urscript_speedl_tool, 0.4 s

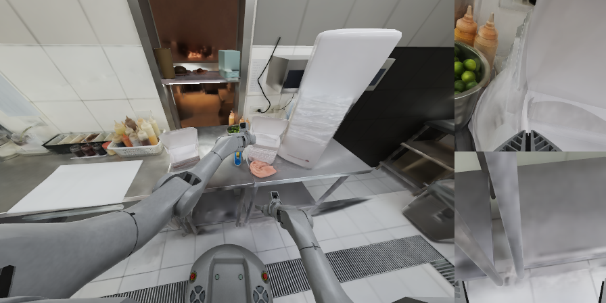R 261 822 388, 2 85 52, 100 -2 -1, 119. L 177 510 725, 40 48 78, 91 -32 -27, 1. Camera 689, 1 66 75, 100 -1 0

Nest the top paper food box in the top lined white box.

speedl(in_tool([0.000, 0.000, 0.000, 0.00, 0.00, 0.00]), a=5) # right
rq_move(3) # right
speedl(in_tool([-0.018, -0.012, 0.011, 0.01, 0.00, 0.00]), a=5) # left
rq_move(255) # left
